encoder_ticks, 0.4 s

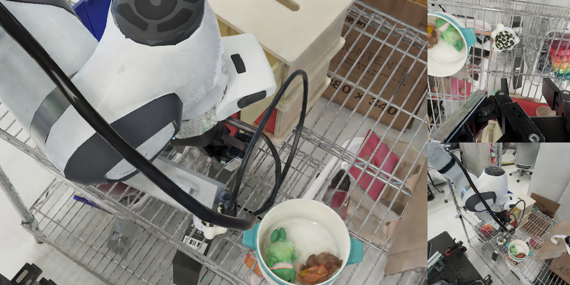R joints 29 19 -24 -130 22 157 -24, 581 36 177, 18 4 -98, -19 98 1, 47. Camera 275 -207 910, 39 28 -88, 59 -81 0
2374,2267,1776,568,2302,3829,1770,47

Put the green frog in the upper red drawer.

2274,2366,1790,714,2297,3672,1629,47
